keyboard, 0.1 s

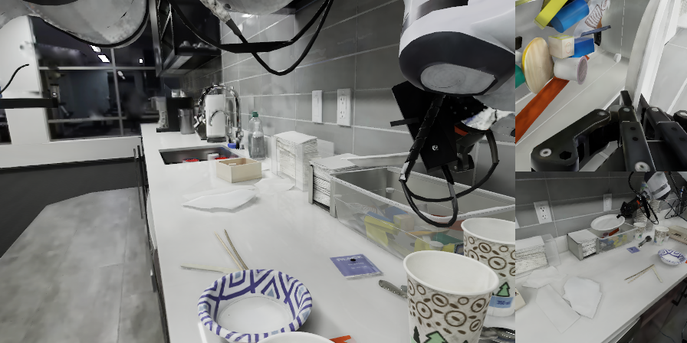R 313 114 599, 5 57 82, -16 -81 57, 8. Camera 302, -1 22 98, 100 4 0

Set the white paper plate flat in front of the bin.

> x8
